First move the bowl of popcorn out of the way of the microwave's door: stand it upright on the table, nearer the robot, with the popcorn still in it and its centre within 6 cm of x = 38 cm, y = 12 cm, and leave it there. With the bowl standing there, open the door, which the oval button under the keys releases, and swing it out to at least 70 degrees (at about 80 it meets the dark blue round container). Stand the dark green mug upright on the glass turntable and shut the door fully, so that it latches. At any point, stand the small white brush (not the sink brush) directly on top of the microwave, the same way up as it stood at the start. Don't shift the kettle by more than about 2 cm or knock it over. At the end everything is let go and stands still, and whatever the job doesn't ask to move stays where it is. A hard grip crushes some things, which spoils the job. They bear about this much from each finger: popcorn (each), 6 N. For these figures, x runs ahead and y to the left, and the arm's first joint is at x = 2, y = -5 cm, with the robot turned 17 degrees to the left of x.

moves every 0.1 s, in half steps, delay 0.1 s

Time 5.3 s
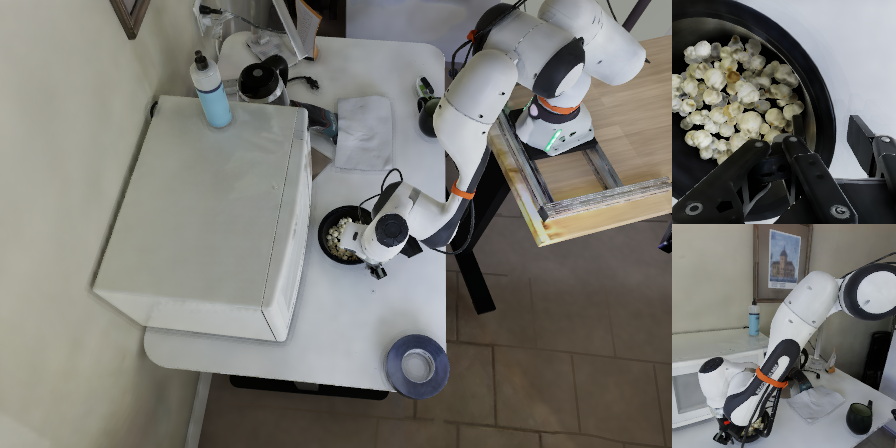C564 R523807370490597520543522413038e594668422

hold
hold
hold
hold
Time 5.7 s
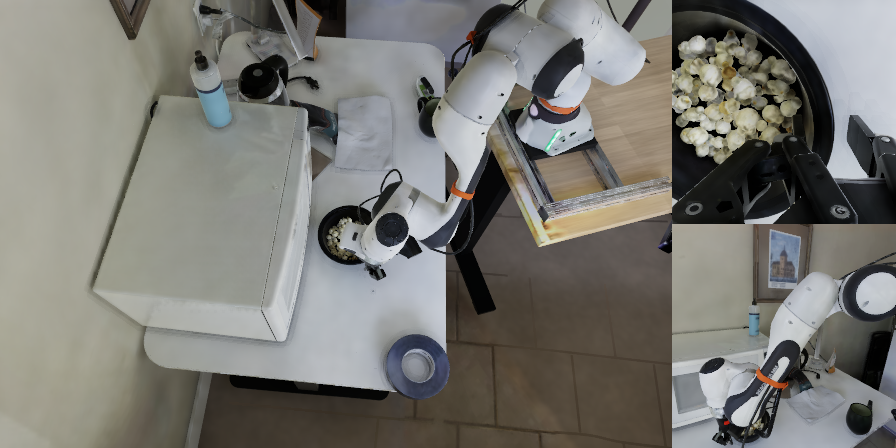C564 R522808370490598519543522412038e594668422

hold
R503498503500500500462
R503498503500500500462
R503498503500500500465
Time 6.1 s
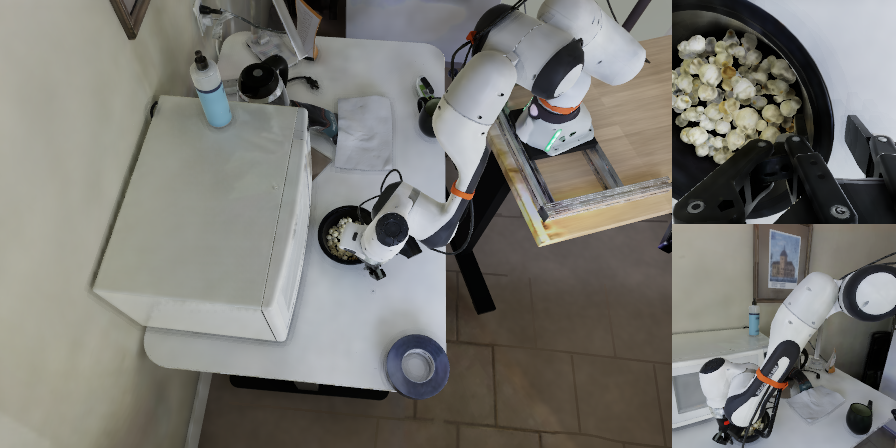C564 R522808370490598519543522412025e594668422

R503498503500500500475
R503498503499500498484
R503498503499500498485
R504498502499500498485
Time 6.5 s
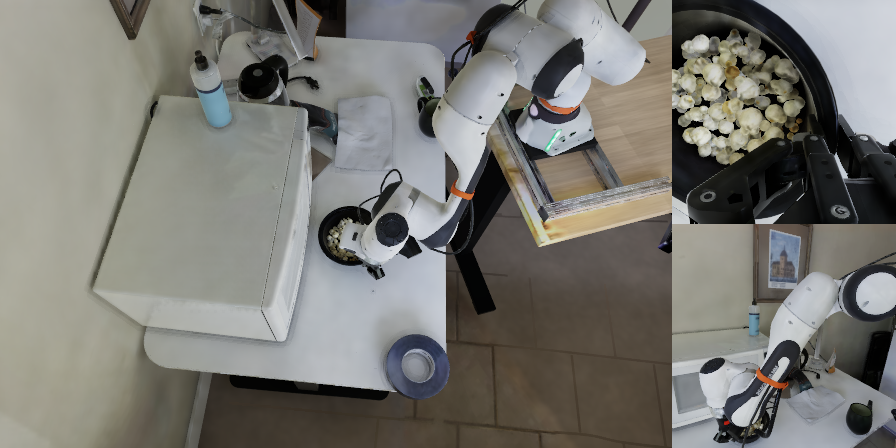C564 R522808370490598519543522412015e594668422

R504498502
R506498501
R506498501
R506498501
R513474507
R518448513
R545428536
R568412558
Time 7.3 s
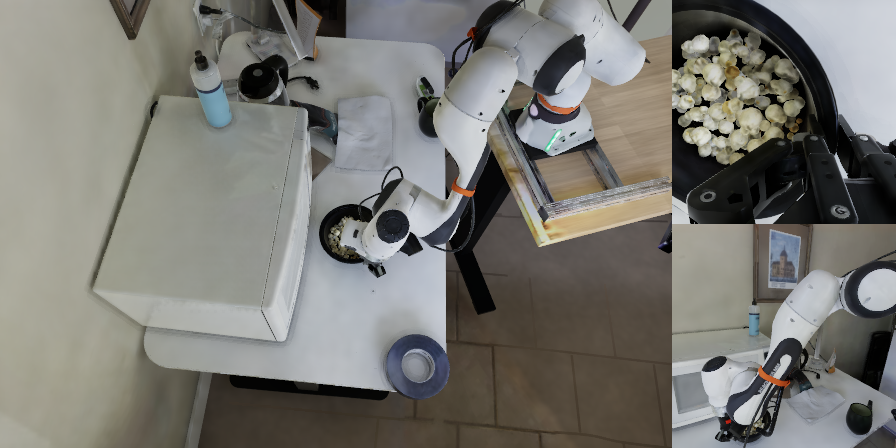C564 R523805372490598519543521412015e596663424

R599424587
R622442610
R637462626503502500490
R641474633501506502490
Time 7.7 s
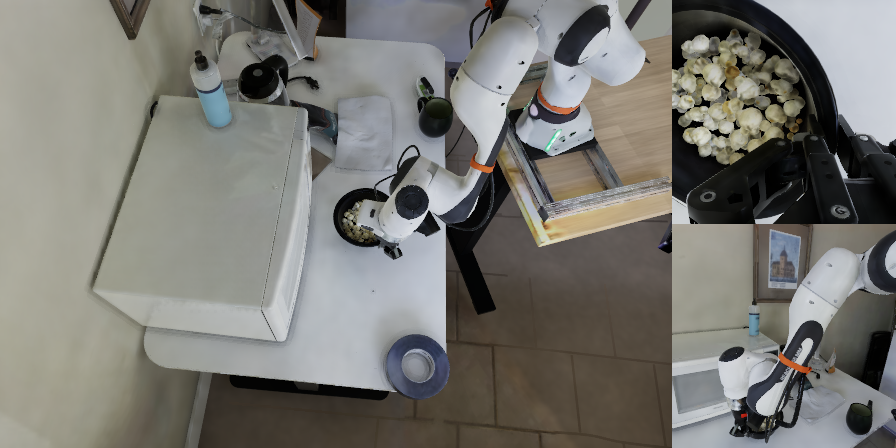C564 R538797384491598519544520412015e603651430

R638482633503510503490
R633484629501514504490
R611496606501514504490
R591510584501512504490
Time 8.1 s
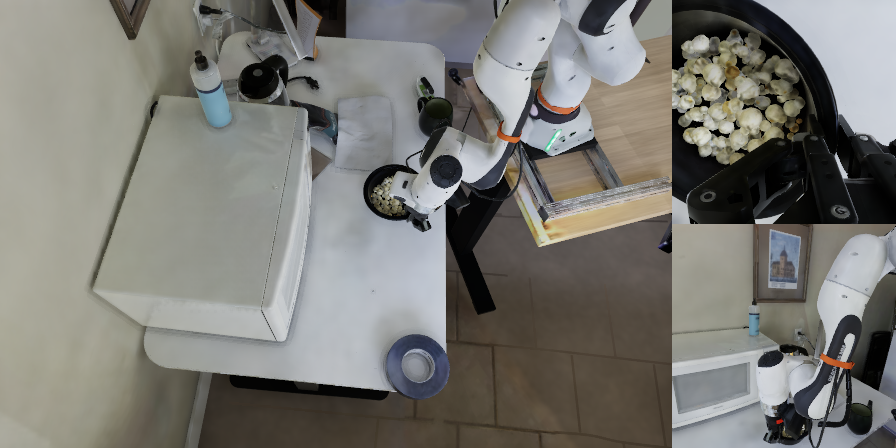C564 R559799403493598520539521410015e610641436

R556526553501508504490
R527542530501506504490
R503544510
R486544499
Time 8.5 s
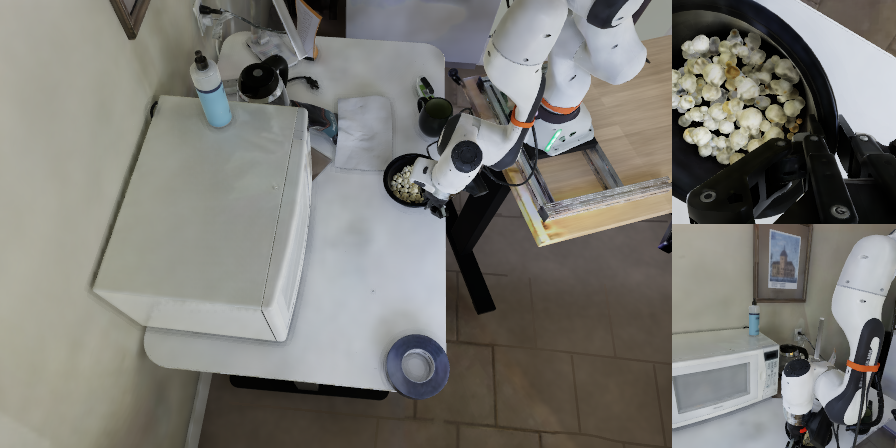C564 R569803411494598519536520409015e612639437

R479532494
R472522491
R468510490502500506490
R466506489502498506490
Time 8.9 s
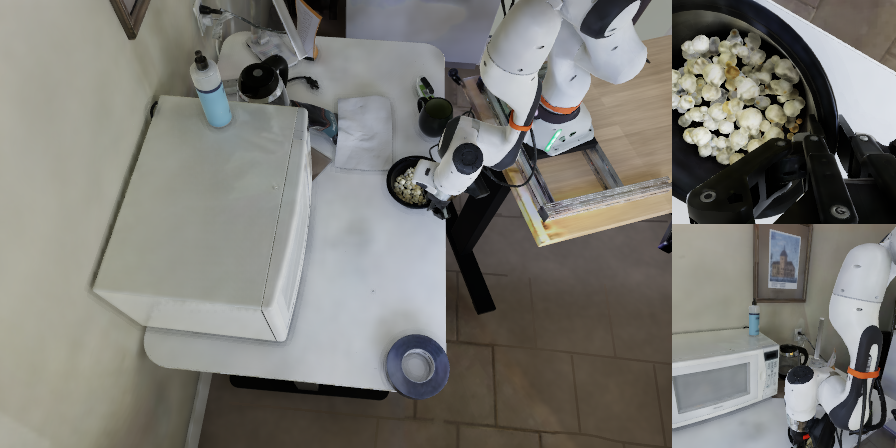C564 R570807412495598519536520409015e611641435

R466506489502498506490
R467506491502500506490
R471506490
R481506492
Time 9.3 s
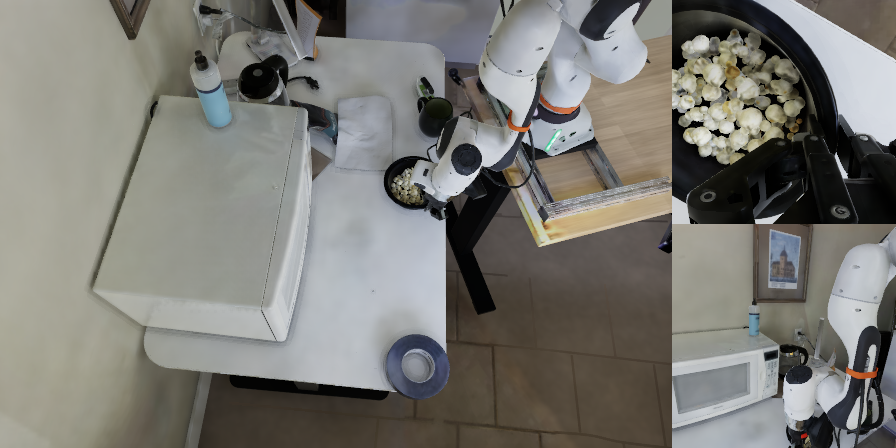C564 R567807411493598519536521409015e610642434

R492504496
hold
hold
hold
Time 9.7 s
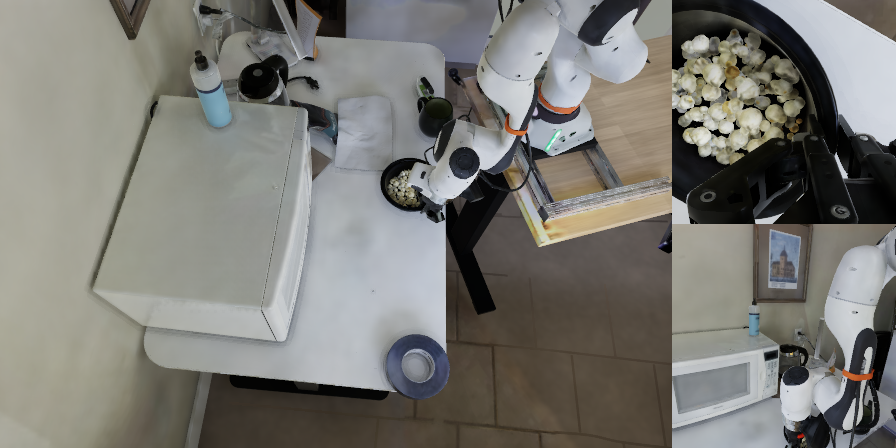C564 R566807410492598519535521409015e610643432

hold
hold
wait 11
R501500502500498500523
R500500500500498500523
